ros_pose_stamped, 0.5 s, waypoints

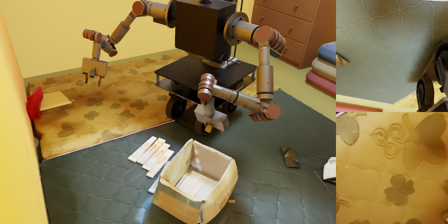R 460 -451 359, 29 -1 -96, 61 -77 20, 72. L 360 386 373, -46 -4 -89, 8 -100 0, 72. Camera 1320 938 1210, -62 -55 -56, -66 75 0
right_pose: {position: {x: 0.4598, y: -0.4515, z: 0.3593}, orientation: {x: 0.930, y: 0.337, z: 0.138, w: 0.056}}
right_gripper: {position: 0.0720}
left_pose: {position: {x: 0.3597, y: 0.3863, z: 0.3726}, orientation: {x: 0.970, y: 0.036, z: -0.239, w: 0.010}}
left_gripper: {position: 0.0717}

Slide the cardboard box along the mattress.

right_gripper: {position: 0.0714}
left_pose: {position: {x: 0.3745, y: 0.3623, z: 0.2105}, orientation: {x: 0.969, y: 0.045, z: -0.241, w: 0.021}}
left_gripper: {position: 0.0720}
